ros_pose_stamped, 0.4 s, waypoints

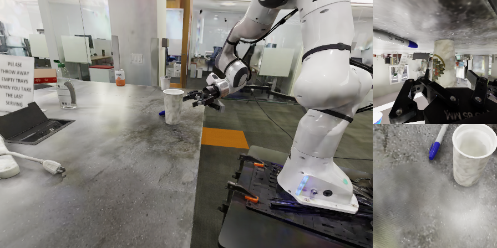R 497 -164 90, 55 80 -26, -82 57 0, 89. Camera 148 643 358, 36 -84 -39, -91 -42 5
pose: {position: {x: 0.4975, y: -0.1640, z: 0.0897}, orientation: {x: -0.369, y: 0.701, z: 0.285, w: 0.539}}
gripper: {position: 0.0886}

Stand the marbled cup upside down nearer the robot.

pose: {position: {x: 0.5420, y: -0.1005, z: 0.0693}, orientation: {x: -0.369, y: 0.700, z: 0.286, w: 0.540}}
gripper: {position: 0.0888}
